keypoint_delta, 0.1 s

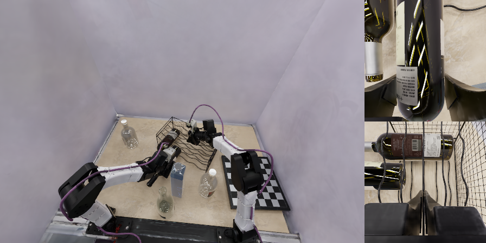R 60 751 562, -74 53 42, 50 1 87, 3. L -90 819 409, 29 73 62, 85 10 -51, 74. Camera 873, 2 72 70, 100 -3 0

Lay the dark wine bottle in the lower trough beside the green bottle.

R499504501503500503499500495 L507502513475486526545496484
